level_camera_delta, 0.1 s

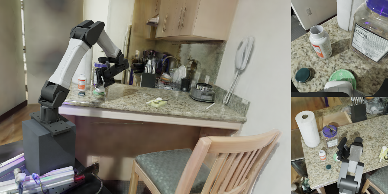R -234 298 1062, -65 58 49, 61 3 79, 56. Camera 351, 4 29 96, 99 -15 0

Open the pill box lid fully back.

R505491507511516510496
